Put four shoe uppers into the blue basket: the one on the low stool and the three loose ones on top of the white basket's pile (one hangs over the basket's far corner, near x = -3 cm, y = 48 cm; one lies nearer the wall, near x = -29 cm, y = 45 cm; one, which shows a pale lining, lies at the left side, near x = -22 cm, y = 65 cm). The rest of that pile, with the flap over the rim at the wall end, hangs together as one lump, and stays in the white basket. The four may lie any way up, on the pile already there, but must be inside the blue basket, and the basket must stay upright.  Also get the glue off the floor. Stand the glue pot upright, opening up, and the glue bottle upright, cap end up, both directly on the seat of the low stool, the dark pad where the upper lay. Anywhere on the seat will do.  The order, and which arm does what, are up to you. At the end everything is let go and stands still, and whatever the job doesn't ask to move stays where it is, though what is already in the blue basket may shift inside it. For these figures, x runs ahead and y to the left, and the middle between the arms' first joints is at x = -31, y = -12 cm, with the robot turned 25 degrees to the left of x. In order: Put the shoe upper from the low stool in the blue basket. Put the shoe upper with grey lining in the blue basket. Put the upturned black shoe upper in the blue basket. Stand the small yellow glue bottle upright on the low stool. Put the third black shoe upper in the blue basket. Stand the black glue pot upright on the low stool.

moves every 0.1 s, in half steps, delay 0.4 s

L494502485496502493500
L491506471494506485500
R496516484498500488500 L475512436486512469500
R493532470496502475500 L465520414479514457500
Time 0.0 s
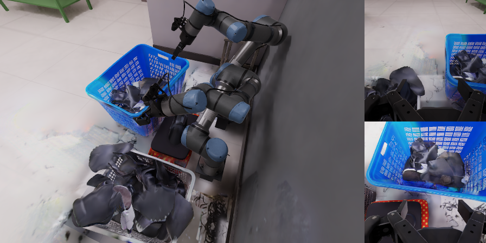C553 R489633468453587516537503593087 L449635366422554531536499593087

R495570441486502453500 L450526391471516445500
R501596427479500443500 L446528384468516440500
R515618415473498446500 L437528379464518438500
R527622415475496459500 L435530380464518438500
R540618417481496474500 L437530387463516440500
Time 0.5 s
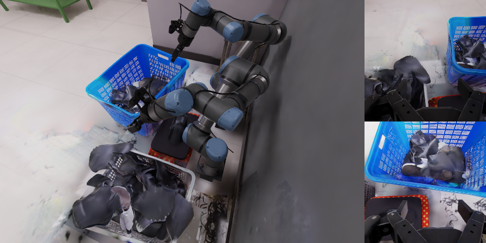C553 R488637464462591515538501593087 L444638354437572530543500590087

R541612416488496482500 L439528392465514444500
R536584435494496489500 L454520418472510456500
R526562452496498493500 L465514439480508468500
R513528477 L485506472491504484500
R505512488 L492504489496502493500
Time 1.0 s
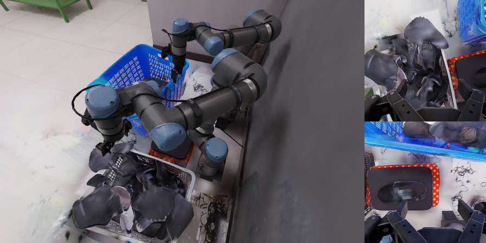C553 R493662446494600498537504593087 L431644327481598511555501584087

hold
hold
hold
hold
R505512497501506502460 L509520500497504499460
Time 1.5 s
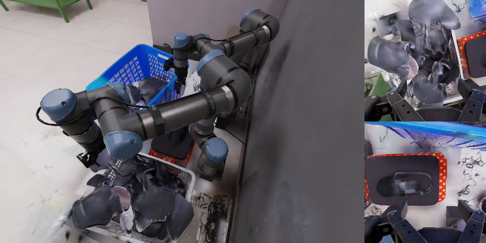C553 R497673438499600495536505593087 L425647317500600500559500581087

R511524494504514503460 L518540499492508498460
R519552490506530503460 L537584501486514494460
R524568485509540504467 L547610499480520493464
R529584482512548505483 L556634499476524490479
R531586481513550507490 L558636498475524491489
R532592483511552508500 L555636497476522490500
R532594483512552509500 L552632495479520491500
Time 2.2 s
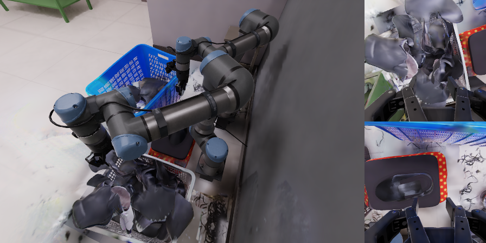C553 R499678437497600498547503588048 L429657317502600494563503577052

R531596486511548508500 L534604491488514495500
R529596487511546508500 L518578488495506498500
R516582496507530505500 L504538491
R505566502504514503500 L501518497
R498536505
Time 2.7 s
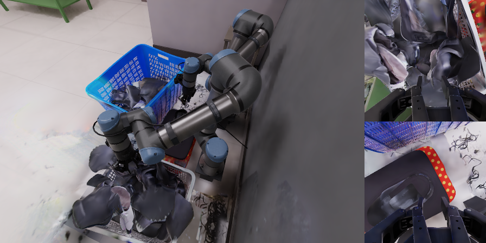C553 R506698432492599509577500564034 L441687317507597476576511564036

R500518504
hold
hold
R498514505 L502516495498502501500
R495528512 L502530492
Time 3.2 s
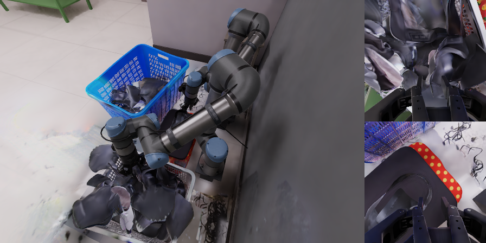C553 R509713431491599514587501550034 L443694315507596474577511563036

R495538512502502499500 L503542489
R497538511 L503538489
R497538506 L503538489
R498538508 L503536489
R497536506 L501536490
R498534508 L501534490
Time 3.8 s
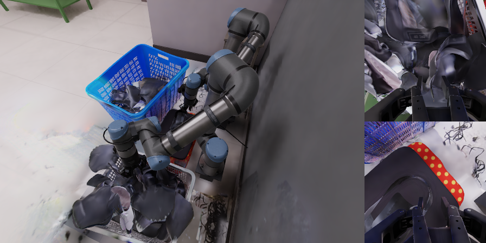C553 R508717433491599514587500549034 L443699314506596474577512562036

R498524505 L502524495
R500516504 L501516497
R501506502500500500465 L500504500501500502463
R501502502500500500465 L500500500501500502463
R501500502500500500467 L500498500501500502464
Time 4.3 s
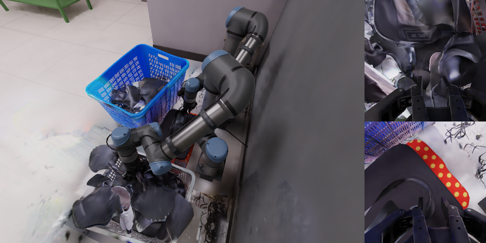C553 R507725434492599515587500549034 L443707312506596473577512562036

R501498502500500500484 L500498500500500500478
R501500502500500500493 L500500500500500500493
R501500502500500500494 L500498500500500500494
R500484500500500500494 L502480495500500500494
R500468500 L501460490500500500495
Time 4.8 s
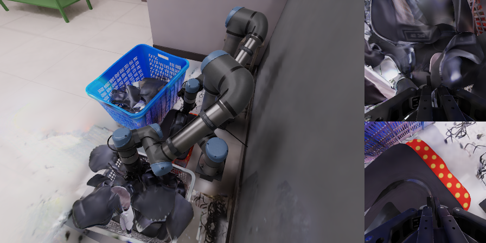C553 R507726434491599515587500549006 L444708312506596474577512562006

R500442500 L502432483
R500432500 L503422480
R499434498 L505424479
R499446498 L505436484
R499470498 L502464492
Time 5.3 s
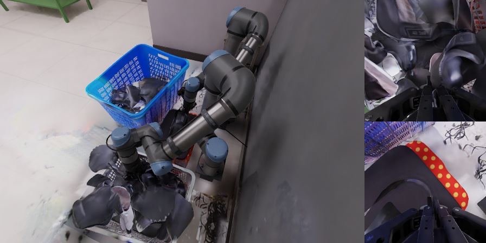C553 R507721434492599515587500549005 L444703310506596474577512562005

R500486500 L501484497
hold
hold
hold
R499480510499506503495 L500482516
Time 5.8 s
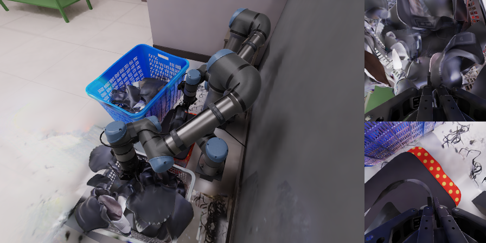C553 R507711434491599515587500549005 L445691307506596474577512562005

R497460520497514504495 L501464531498502501495
R491418543496528509495 L501430570497504504495
R488394559494538510495 L504410591497506504495
R484372575493548513495 L496398618500506504495
R482372580495550512495 L488404625502506504495
R471382593497556511495 L474420637505504504495
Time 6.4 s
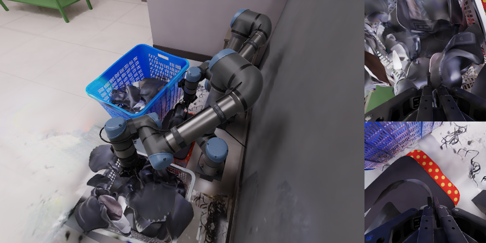C553 R507707437491599514590502544005 L445687311505596474578513562005

R462396602498560508495 L465432642506502503495
R445426618499568503495 L453454646510500501495
R439446626499568498495 L448464648509498500495
R429476634497570495495 L444480648511496499495
R429490634495568496495 L439484649508494498495
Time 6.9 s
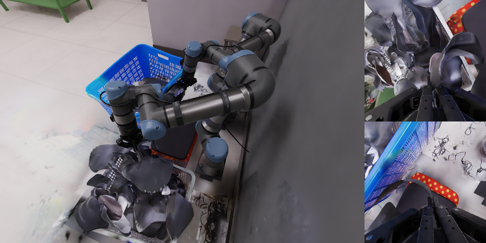C553 R503680454488598515599511507005 L442667338501597475580515559005

R427520630494566494495 L437494648507492496495
R428534628492564493495 L435496649507490496495
R430558624489562492495 L437502648507486496495
R433566620489560492495 L437504648507486496495
R436582614489556492495 L437508648505486497495
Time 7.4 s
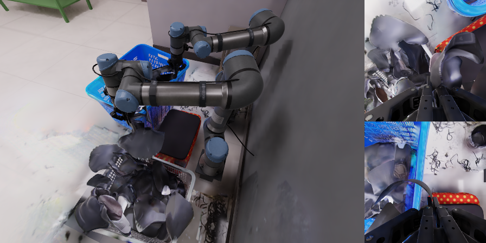C553 R488671483498599517589509456005 L430660371502598482578510561005

R439586610487556493495 L437508648504486498495
R443596606487554493495 L439512649504484498495
R444598603487552493495 L439514649504484498495
R448610594488546495495 L439522649504484500495
R453616586489544497495 L438526647503484501495
